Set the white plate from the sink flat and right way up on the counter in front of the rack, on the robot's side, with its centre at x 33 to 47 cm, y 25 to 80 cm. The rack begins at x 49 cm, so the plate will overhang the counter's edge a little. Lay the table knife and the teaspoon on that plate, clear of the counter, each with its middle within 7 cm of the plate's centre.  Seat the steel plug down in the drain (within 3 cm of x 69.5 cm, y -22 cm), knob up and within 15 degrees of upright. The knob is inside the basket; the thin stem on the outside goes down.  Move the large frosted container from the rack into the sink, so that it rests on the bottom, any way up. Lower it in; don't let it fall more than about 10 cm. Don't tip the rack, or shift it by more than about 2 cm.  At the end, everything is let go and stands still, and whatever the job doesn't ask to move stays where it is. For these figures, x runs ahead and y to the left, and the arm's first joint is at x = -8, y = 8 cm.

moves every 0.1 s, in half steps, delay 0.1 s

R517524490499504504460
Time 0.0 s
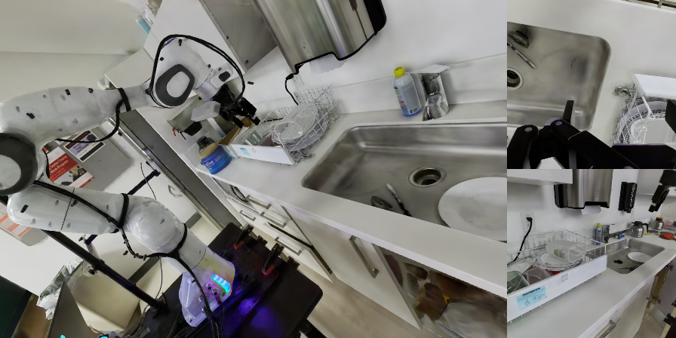C524 R460560454514597519428497570087e354479373

R534546482497508506460
R549568474495512509460
R548558478495510507460
R554562477495512507467
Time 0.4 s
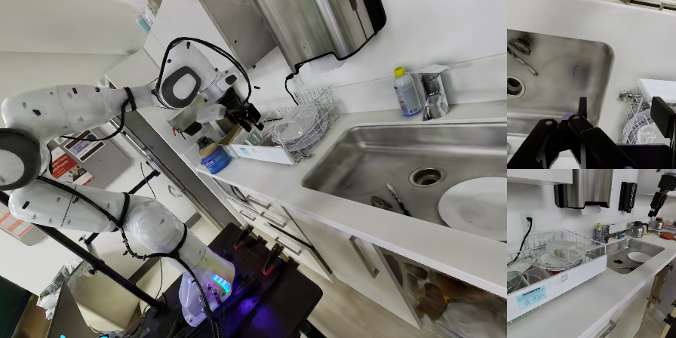C524 R464567452511598517431495573054e358478376

R558562477495512509477
R567566474493512509487
R558550479495510507500
R562552480495510507500
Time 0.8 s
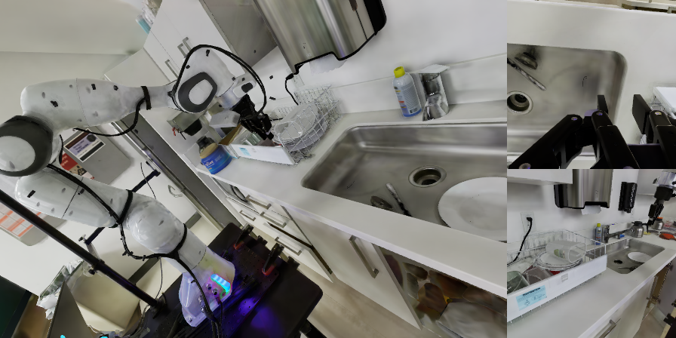C524 R469577448507599513436494577031e366476381

R564556480495510507500
R570562477495512509500
R560550482497510506500
R562554482497510508500
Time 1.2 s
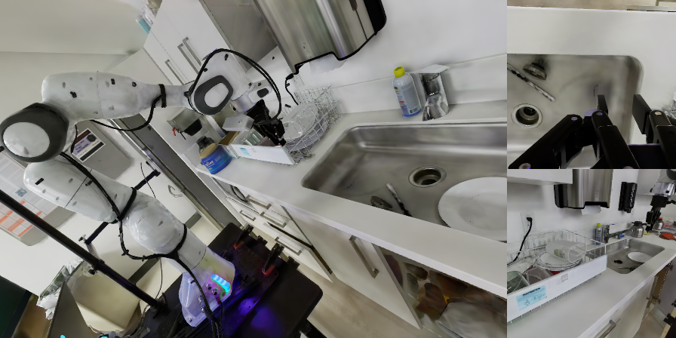C524 R476586444503599510441494580031e374475387

R564558482497510508500
R570564479497512508500
R561552484497508506500
R564556482497508508500
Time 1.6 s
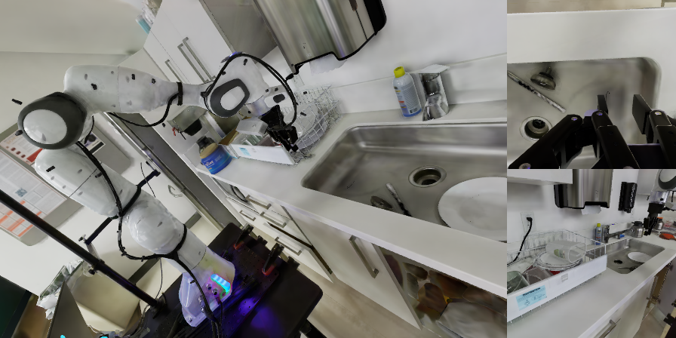C524 R482595440499600507446494584031e384476393

R566560482497510508500
R572566479497510508500
R562554482497508506500
R564558482497508508500
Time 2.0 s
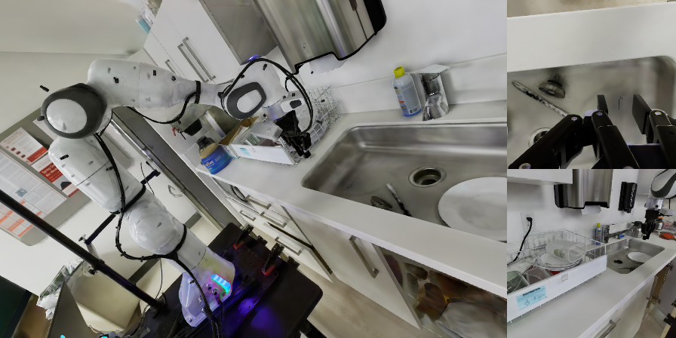C524 R488602437495600505451494587031e392479399

R566560482497510508500
R572566477497510508500
R560554480497508508500
R562558480497508508500
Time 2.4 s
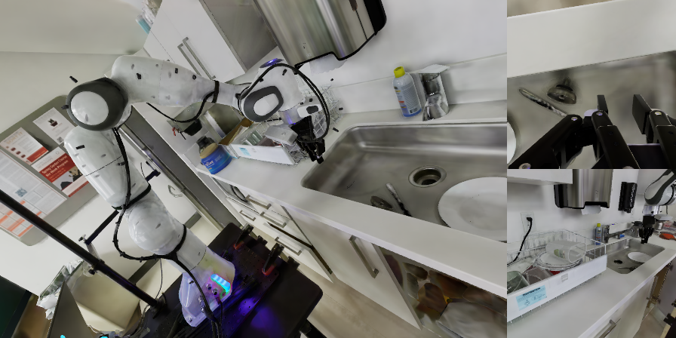C524 R495611434492600502456494590031e402483404

R562562480497510510500
R568566478496510513500
R554552481497508510500
R556556481498508512500
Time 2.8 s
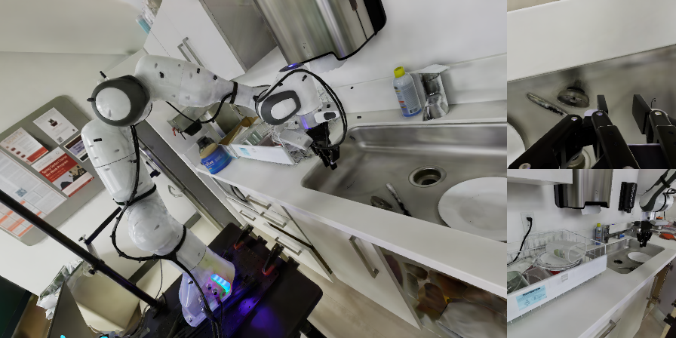C524 R502621431488599500461495592031e412489409

R558560481498510512500
R562566478496510515500
R554554483498508512500
R555560487496510513500
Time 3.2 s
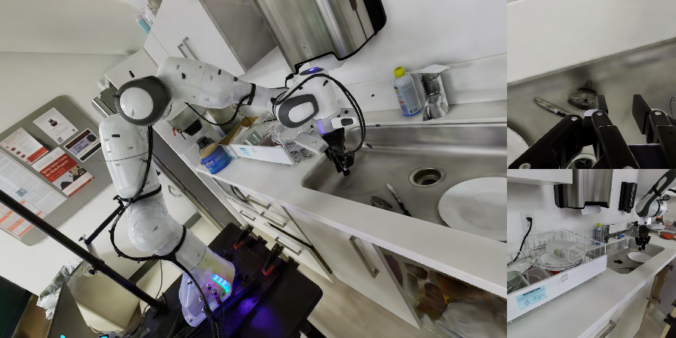C524 R509631427483599498466496594031e422498412

R556566493496512513500
R560574495496514515500
R550560496498512512500
R551566502496514513500
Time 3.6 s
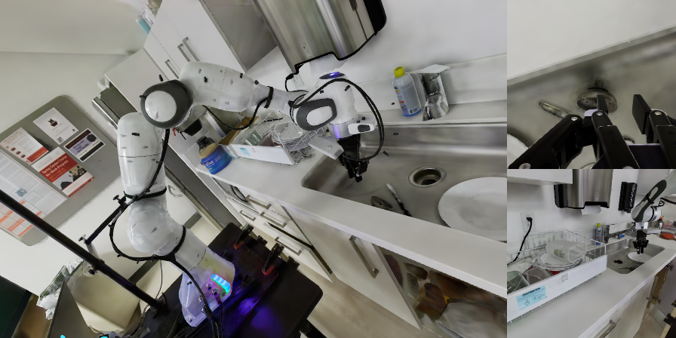C524 R514639425479598496470497595031e430506415

R551570506496514513500
R552574512496516513500
R546564512497514510500
R542560515497512510500
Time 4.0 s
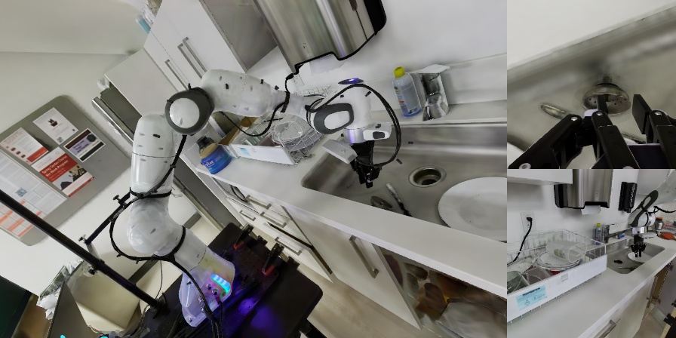C524 R519649424474596494475499597031e437517416

R538552515499512510500
R534542516499512510500
R532536514501510508500
R528530513501510506500
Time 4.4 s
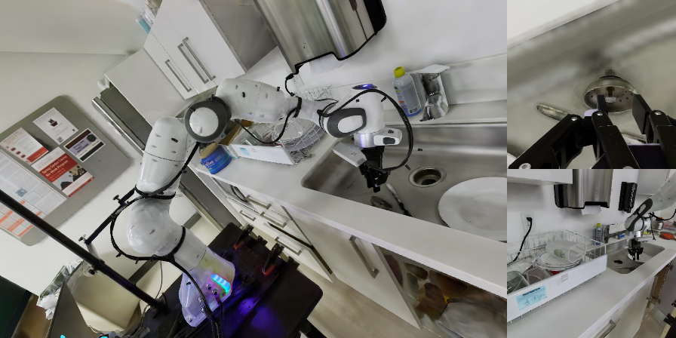C524 R523658425470595493480500598031e443529417

R524524511501508506500
R520518512501508506500
R520516512503508506500
R517516510503508506500
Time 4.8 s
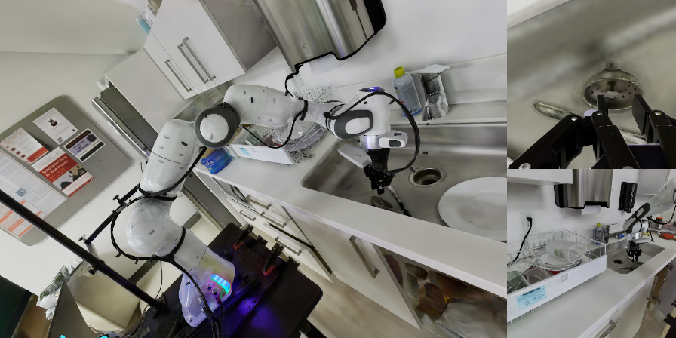C524 R525662426468595493482501598031e445535417

R517516510503508506500
R513512508502506504500
R511506509502506504500
R507500509502506504500
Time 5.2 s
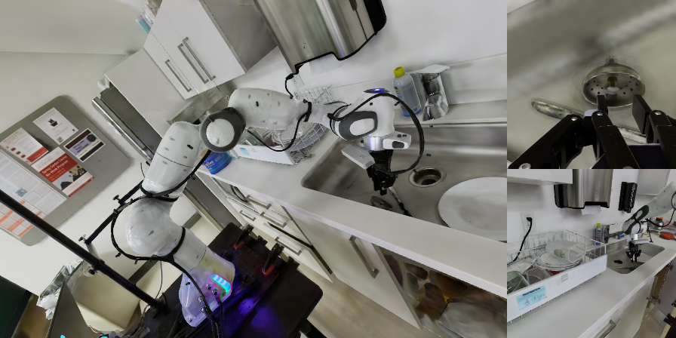C524 R527664426467594493483502599031e446539417

R507496507502504504500
R505494507502504504500
R505496505502504504500
R505496505
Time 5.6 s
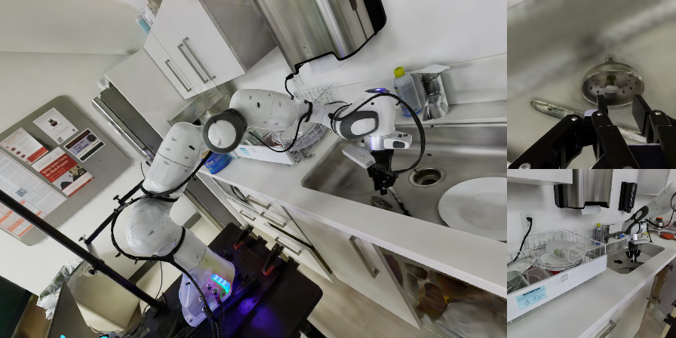C524 R527664427467594493483501599031e446540417

R504500503
hold
hold
hold
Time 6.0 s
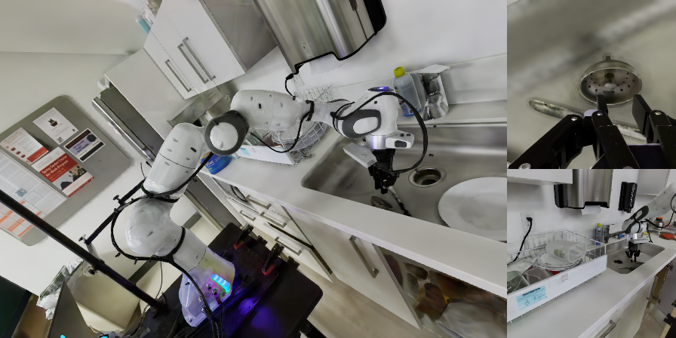C524 R528664427466594495485500599031e447541416

hold
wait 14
R491518495500502500500
R485536492500504500500
R481548490
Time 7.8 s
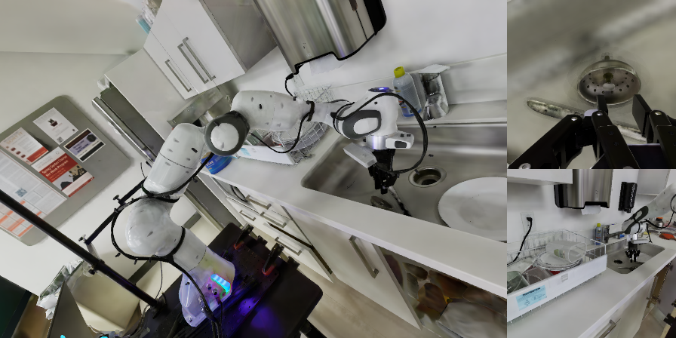C524 R527664427465594495485500599031e447542416

R483554490502506498500
R489554493501506496500
R496542497501504496500
R500536498501504496500
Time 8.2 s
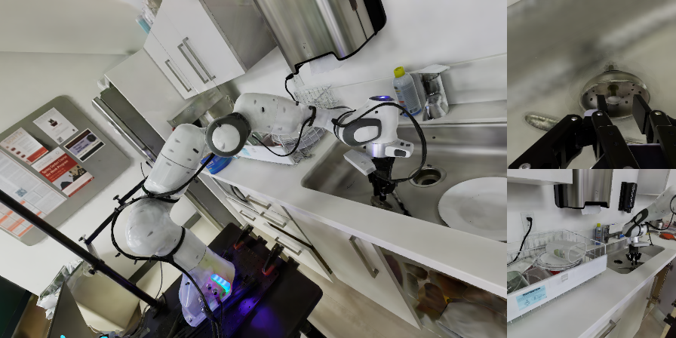C524 R524670426464593495487500599031e447543416

R502532502501502494500
R502532502501502494500
R500532502
R498534502
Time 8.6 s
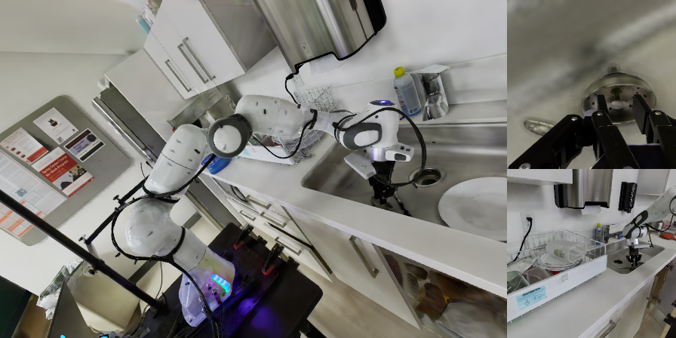C524 R523672425464593495487501599031e447544416

R499534504
R500528504
R502522504
R504518503
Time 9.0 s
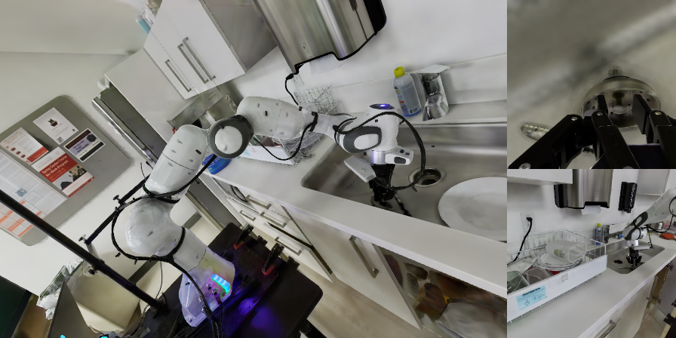C524 R522675425464593495488501599031e447545416

R507516505
R507516505
R507516505
R504514503
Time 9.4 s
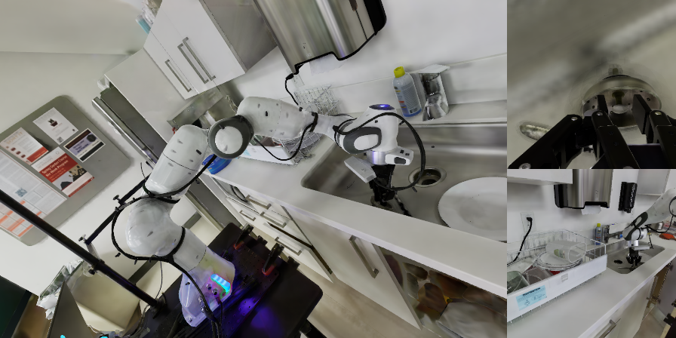C524 R523676425465594495488501599031e447545416

R502510502
R500506500
hold
hold
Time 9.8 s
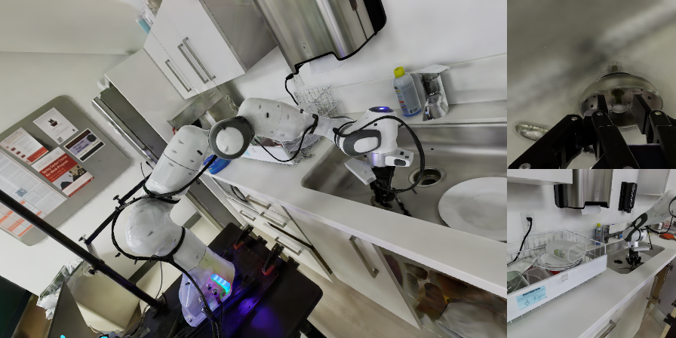C524 R523677426466594495488501599031e448545416

hold
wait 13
R500496500500500500468
R500498500500500500468
R500498500500500500470
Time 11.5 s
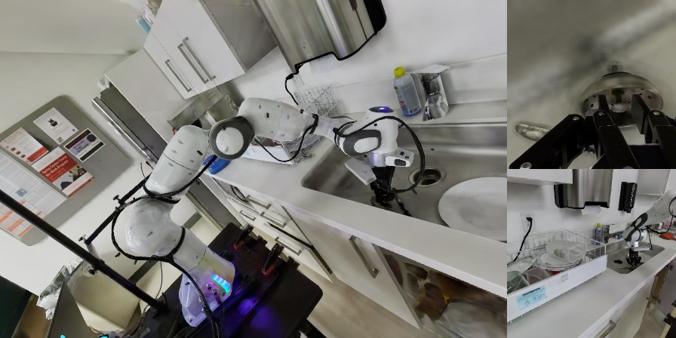C524 R523677426466594496488500599024e448545416

R498500500500500502481
R498500498500500502484
R498500498500500502484
R498500498500500502485
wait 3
R517462492502496486490
R538424483506494471490
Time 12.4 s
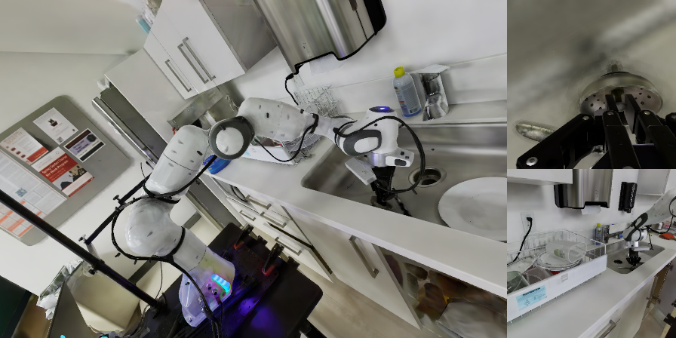C524 R523677426466594496489500599015e447543416

R562422492509492457490
R569430504510492450490
R571458519510492450490
R571486534508490451490
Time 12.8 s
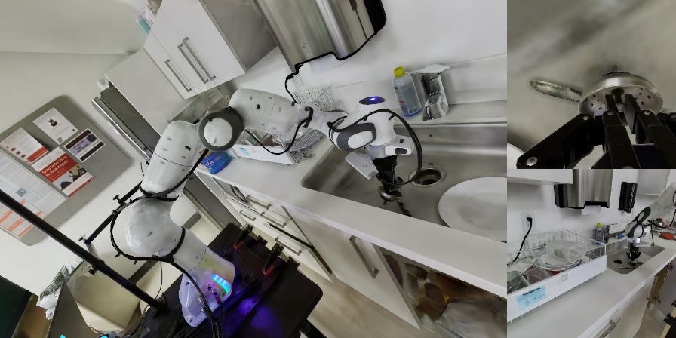C524 R535668425486599500486498599015e446536415

R550502530506492463490
R557508533503490461490
R569506534505490459490
R562506529504492463490
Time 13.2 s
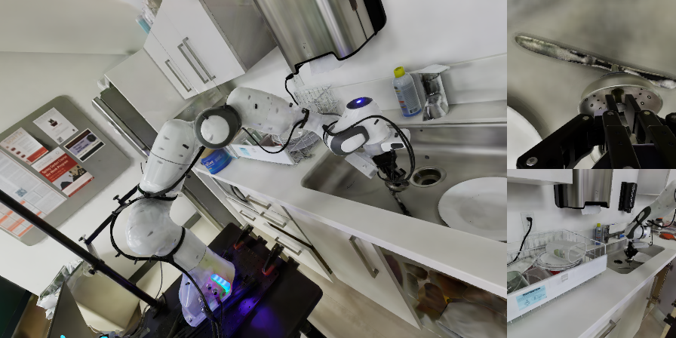C524 R545666431508600504483497598015e445534416

R570510530505492461490
R579512533505492457490
R570514528504492463490
R578516531505490461490
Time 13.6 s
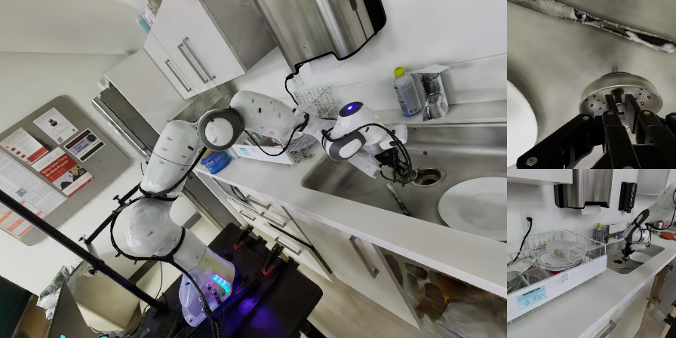C524 R554667436525597507480498598015e445537417

R591514533507490457490
R582512528505492461490
R580530524504492463490
R578544525504492465490
